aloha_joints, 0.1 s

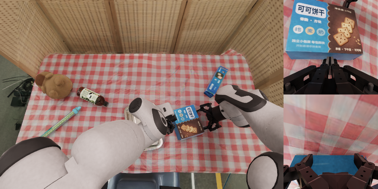R joints -25 31 3 -122 28 128 -18, 469 -356 22, -16 49 -86, -95 -32 -1, 85. L joints -32 31 -10 -121 -76 154 51, 419 -193 45, -7 -59 -80, -91 -30 30, 2. Camera 267 -36 884, 36 2 -93, 8 -100 0
[-0.564, 0.540, -0.179, -2.114, -1.330, 2.696, 0.895, 0.02, -0.431, 0.533, 0.055, -2.125, 0.493, 2.229, -0.316, 1.00]

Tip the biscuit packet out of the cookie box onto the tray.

[-0.562, 0.545, -0.179, -2.096, -1.316, 2.663, 0.864, 0.00, -0.421, 0.515, 0.056, -2.132, 0.487, 2.184, -0.297, 0.99]
